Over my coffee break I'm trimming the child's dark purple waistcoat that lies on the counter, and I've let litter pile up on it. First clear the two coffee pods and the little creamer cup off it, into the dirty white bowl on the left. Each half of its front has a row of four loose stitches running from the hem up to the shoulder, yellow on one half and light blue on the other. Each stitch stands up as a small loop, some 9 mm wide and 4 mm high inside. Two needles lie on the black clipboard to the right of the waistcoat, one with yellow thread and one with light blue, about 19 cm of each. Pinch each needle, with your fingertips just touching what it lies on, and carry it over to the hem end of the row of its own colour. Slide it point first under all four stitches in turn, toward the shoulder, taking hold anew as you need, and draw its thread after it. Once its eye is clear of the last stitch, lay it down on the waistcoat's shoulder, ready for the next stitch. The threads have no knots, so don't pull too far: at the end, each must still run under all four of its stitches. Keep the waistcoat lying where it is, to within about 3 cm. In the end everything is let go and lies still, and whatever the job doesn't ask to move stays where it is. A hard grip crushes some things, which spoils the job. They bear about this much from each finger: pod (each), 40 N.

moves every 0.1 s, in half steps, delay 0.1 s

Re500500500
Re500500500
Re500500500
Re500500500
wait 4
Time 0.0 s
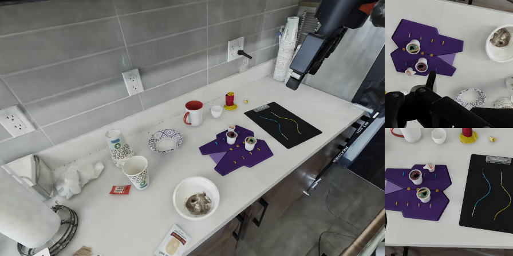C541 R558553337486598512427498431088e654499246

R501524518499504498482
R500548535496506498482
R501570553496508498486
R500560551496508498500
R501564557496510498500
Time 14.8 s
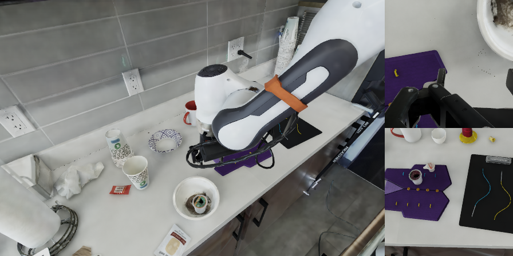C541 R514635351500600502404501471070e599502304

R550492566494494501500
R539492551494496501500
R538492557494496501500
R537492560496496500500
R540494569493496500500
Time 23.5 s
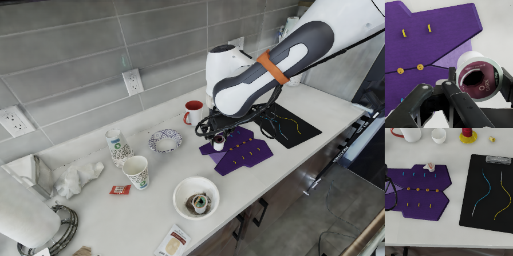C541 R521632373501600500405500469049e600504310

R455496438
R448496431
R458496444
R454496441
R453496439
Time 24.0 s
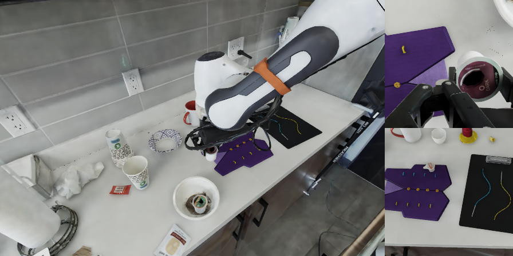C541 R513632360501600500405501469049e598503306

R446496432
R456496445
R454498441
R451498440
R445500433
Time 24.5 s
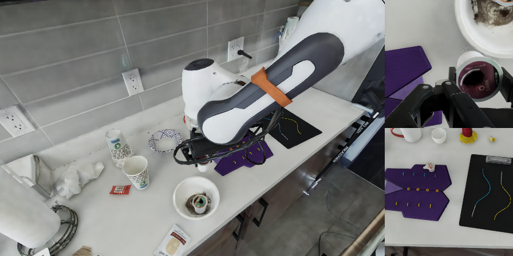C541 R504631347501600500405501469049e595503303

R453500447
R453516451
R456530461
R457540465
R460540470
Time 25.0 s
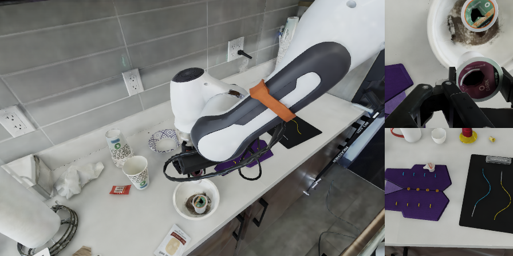C541 R499633337501600501405501469049e593504301

R464542482
R470538492
R472536500
R474532503
R474530503
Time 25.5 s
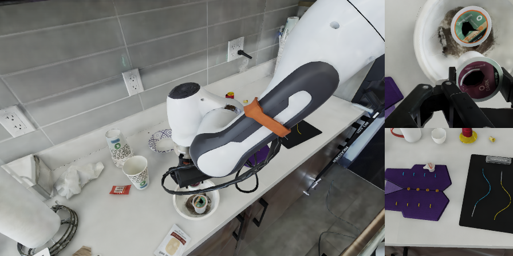C541 R497638333501600500405501469049e590506301

R474528503
R474526503
R474526503
R474520503
R474516506
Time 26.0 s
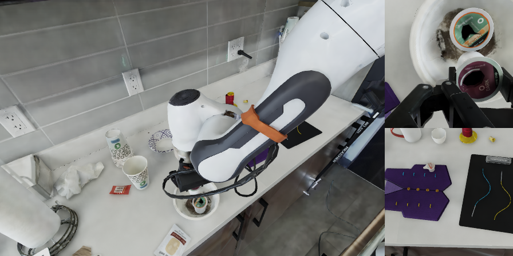C541 R497642333501600500405501469049e588508302

R475510508
R475508508
R476508507
R476508507
R481508507
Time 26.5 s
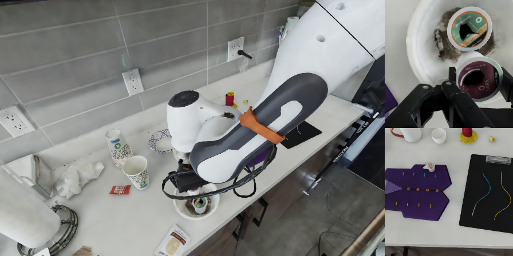C541 R496643333500600500405500469049e587508303

R486508504
R494504501
hold
hold
R504496500
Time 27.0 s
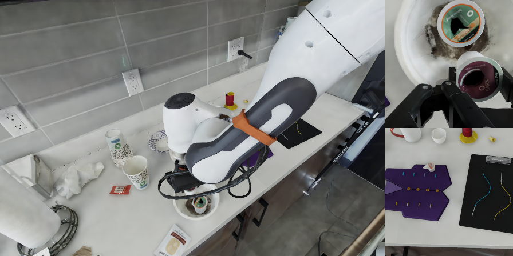C541 R493644334500600500405500469049e585510304

R506496499
R506496499
R506496499
R506496499
R504496500
R504496500
R503496501
R503508501
R503520501
R502528499
R502536499
R502532499
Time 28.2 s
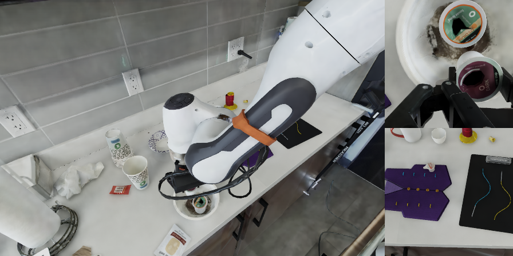C541 R494645334501600500405501469049e585511304

R498528501
R496520500499500503514
R494516501500500504513
R492512502500500504513
R492510502500500504506
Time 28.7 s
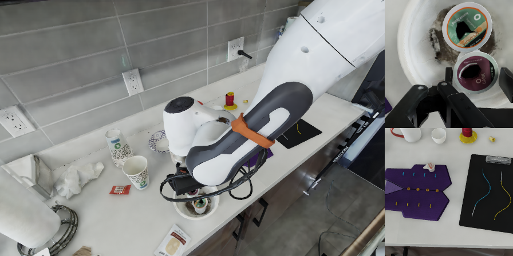C541 R495647334502600500405502469059e585511304

R494470501500506504500
R497430502501512502500
R515410530501522502494
R538400557498530501494
R555426575497532499500
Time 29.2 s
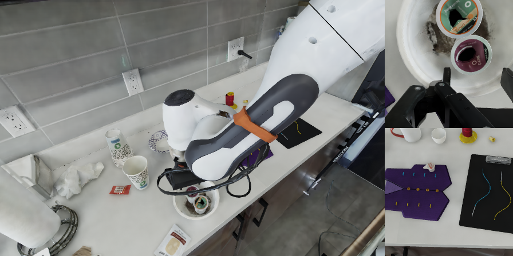C541 R494641336500600501403500475058e587509304

R563456581496530500500
R567484579495528499500
R555498551495522499500
R550500547495522499500
R549498548495522499500
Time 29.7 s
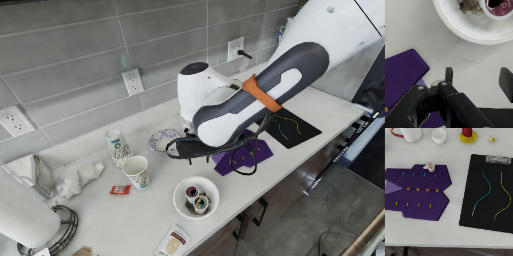C541 R504634354500600502400501493056e593506305

R552496558494524501500
R544494548494520501500
R546494552494520501500
R547492556496520500500
R549492564496524500500
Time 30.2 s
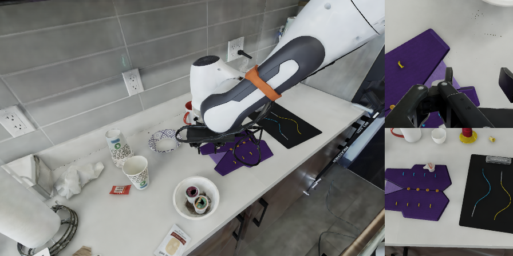C541 R512634366501600502400501506056e595506308

R536492551496520500500
R537492555494520501500
R536492558494522501500
R540494569494524501500
R532498555494520501500
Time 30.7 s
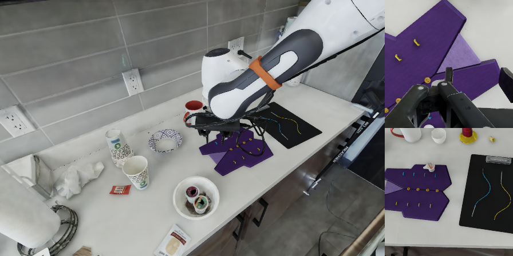C541 R521633379501600502402500519056e597506310

R532500560494520501500
R532504563494522501500
R535506572494524501500
R526506561494520501500
R527506563494520501500
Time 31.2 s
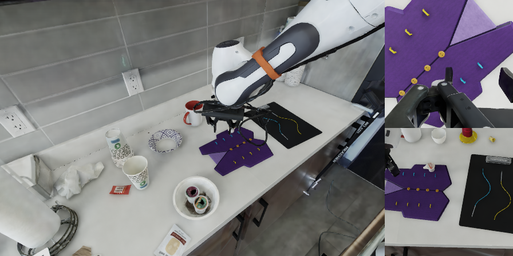C541 R528633390501600503405500530056e598507314

R529506566494522501500
R533506573494524501500
R526506561492520502500
R527508566493520504500
R528510567493522504500
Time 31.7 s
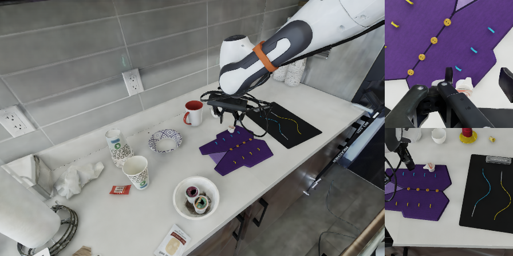C541 R536633404501600502410500543056e599510319

R529510569495522503500
R525510562494520501500
R516522548494518501500
R506532534494516501500
R500536523495514503500
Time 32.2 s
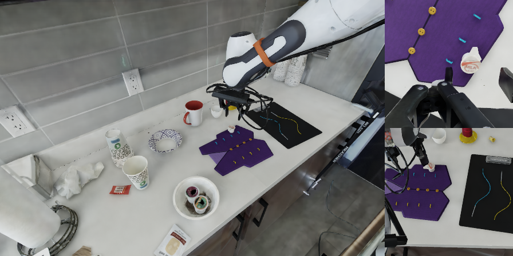C541 R543634415502600502415500553056e599513323

R498536517493512504500
R497530515495510503500
R496526516496508505500
R496522516496508505500
R496522516496508505500
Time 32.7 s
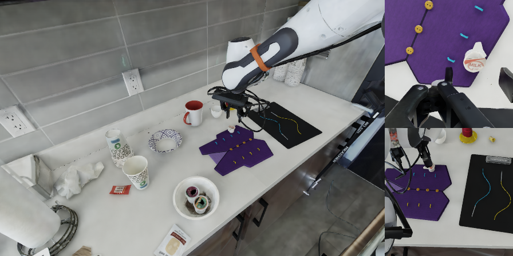C541 R544639416502600501418501557056e597516326

R496522516498508504500
R495518515498506504500
R493514511499504505500
R492510509499502505500
R491508508499502505500
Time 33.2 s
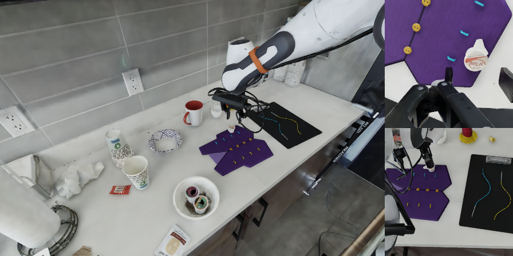C541 R545641418503600501419502559056e597518327

R491506508499502505500
R491506508499502505500
R492506507
R494506506
R497504502
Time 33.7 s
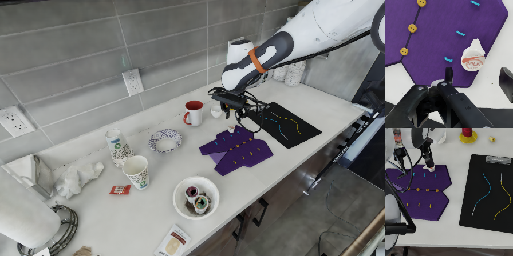C541 R544642418501600500420501560056e596518328

R496502500
R496500498
R496498498
R498498497
hold
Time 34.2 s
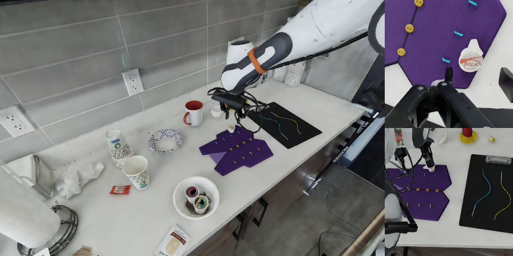C541 R543642419500600500420500560056e596519328

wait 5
R502518499
R502536499
R500538500
R501546502
R499544503
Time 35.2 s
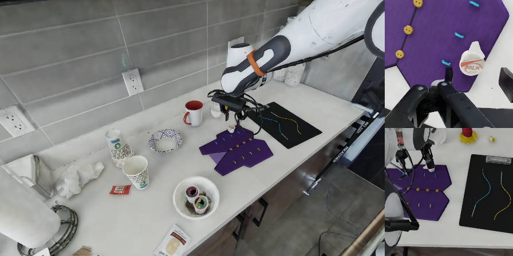C541 R544646419500600500420500560056e596521329

R499540503
R499536505
R499524505
R499520505
R497518506
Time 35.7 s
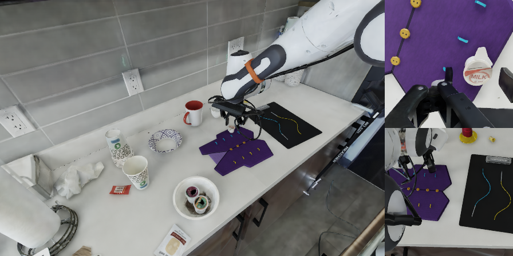C541 R544652418501600500420501560056e594523331

R496520505
R496524505
R496524505
R497518506
R497512506
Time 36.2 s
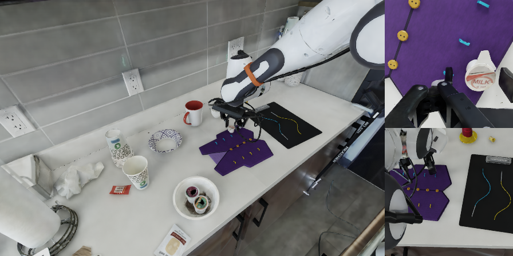C541 R544655418501600500420501560056e594525332

R495506507
R495504507
R497504506
R496504505
R498504504
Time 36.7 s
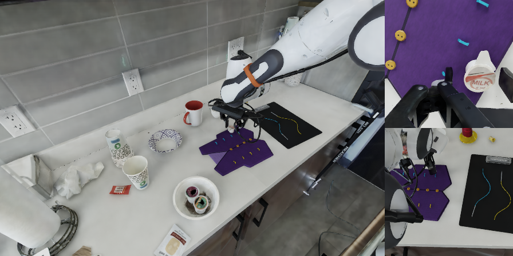C541 R544655419500600500420500560056e594525332

R498504504
hold
hold
hold
R502498499500500500460
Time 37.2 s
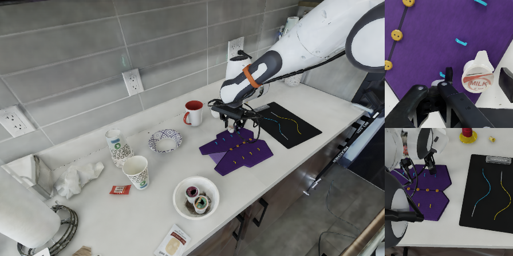C541 R543656419500600500420500560056e593526333

R502498499500500500460
R502498499500500500460
R502498499500500500460
R502498499500500500468
R501498497500500500469
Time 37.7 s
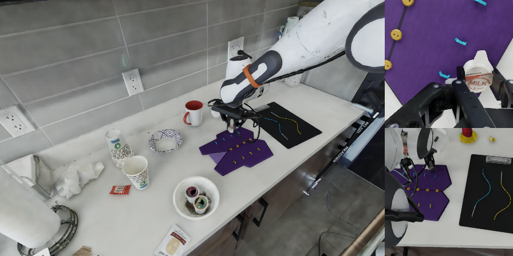C541 R543656419500600500420500560032e594526332

R501498497500500500469
R501460497500504500490
R501420497500506500490
R497386488500510500490
R497364474497512499490
R486388444496516498490
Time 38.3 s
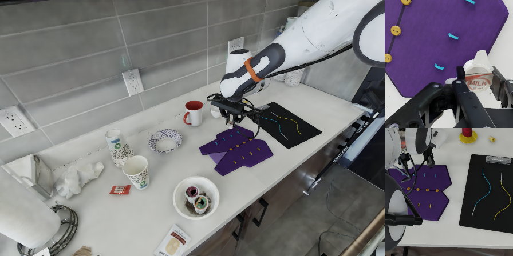C541 R542648421499600501420498560032e595523331

R477424416495518496490
R470460397497518495490
R470486388496518493490
R472494389499518494490
R475494394500518496490
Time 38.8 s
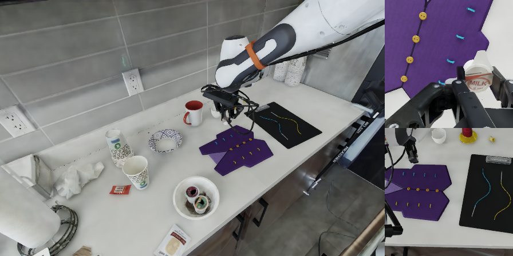C541 R532636407498600499425500566032e595514322

R491492424501514495490
R492490426502514496490
R489490425504516495490
R483492415504516495490
R490492432504514495490
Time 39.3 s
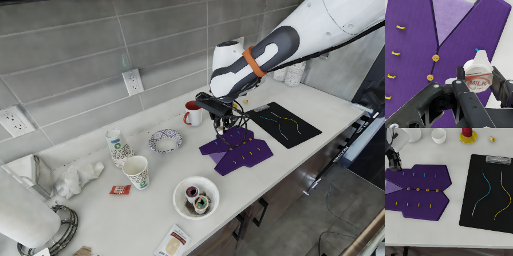C541 R526636393499600498430501571032e594511316

R487490429504512495490
R486490427504514495490
R481490419504516495490
R490492434505512497490
R486492432505512497490
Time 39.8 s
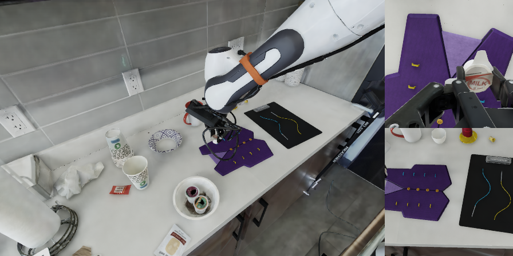C541 R519636381499600497433501574032e593509311

R486492427505514497490
R481492419505516497490
R487492434505512497490
R485490430505512497490
R481490428504514495490
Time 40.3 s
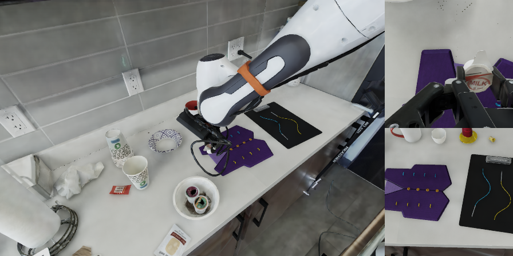C541 R513636368499600498437501578032e592507306

R476492419505514497490
R486492436505512497490
R484492433505512497490
R483492431505514497490
R477492421505516497490
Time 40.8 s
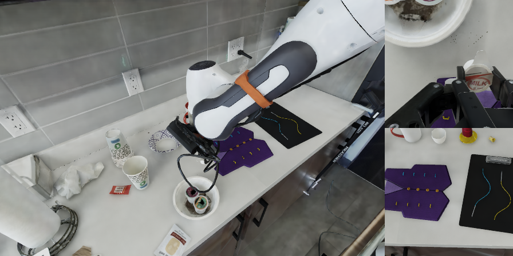C541 R506636355499600498442501582032e590506302

R484492437505512497490
R482492434505512497490
R481494432505514497490
R476494424505514497490
R485494439505512497490
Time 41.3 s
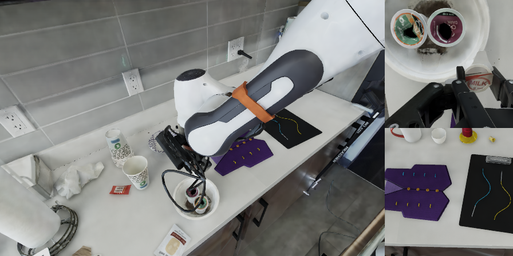C541 R499636343499600498447502585032e588506298

R482496437505512497490
R479500436505514497490
R474502427503516498490
R481502444505512497490
R484522456505512497490
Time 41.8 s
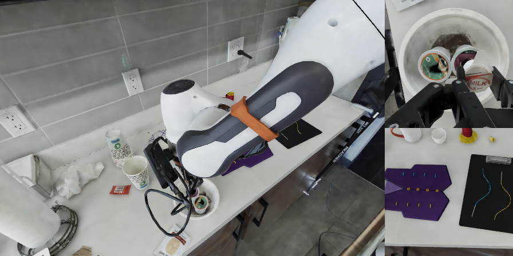C541 R493636328499600497452502588032e586506294

R487536470505514497490
R489548477505514497490
R490544483506512499490
R491542489506510499490
R494536497504508500490
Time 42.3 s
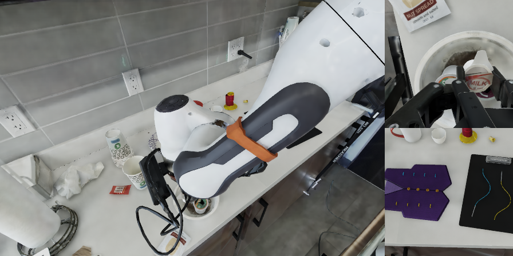C541 R491642323500600498457502590032e583508293

R496530500504508500490
R497528502503506498490
R497524502503506498490
R497524502503506498490
R495524503504508500490
